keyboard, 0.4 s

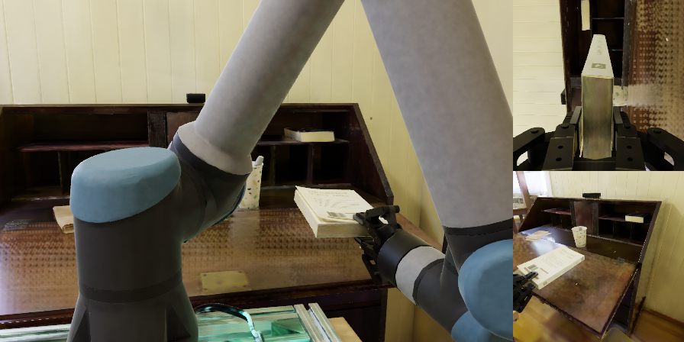R 179 222 681, -26 -8 96, -2 100 7, 23. Camera 280, 0 18 98, 100 0 0

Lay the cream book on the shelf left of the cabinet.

> a4 r86 w20 k3 l1 x23
